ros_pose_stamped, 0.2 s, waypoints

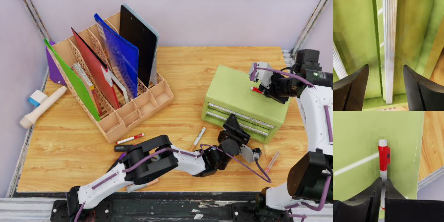R 356 -322 218, 50 38 -78, 85 -38 36, 9. L 321 -228 75, 83 -54 -15, -14 6 -99, 51. Camera -167 7 972, 51 1 -86, 2 -100 -1
right_pose: {position: {x: 0.3560, y: -0.3217, z: 0.2182}, orientation: {x: -0.760, y: -0.557, z: -0.335, w: 0.007}}
right_gripper: {position: 0.0087}
left_pose: {position: {x: 0.3211, y: -0.2282, z: 0.0747}, orientation: {x: -0.371, y: 0.663, z: -0.576, w: 0.302}}
left_gripper: {position: 0.0509}

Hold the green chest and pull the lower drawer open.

right_pose: {position: {x: 0.3470, y: -0.3202, z: 0.2045}, orientation: {x: -0.766, y: -0.555, z: -0.323, w: 0.021}}
right_gripper: {position: 0.0000}
left_pose: {position: {x: 0.3242, y: -0.2269, z: 0.0724}, orientation: {x: -0.371, y: 0.665, z: -0.573, w: 0.302}}
left_gripper: {position: 0.0510}
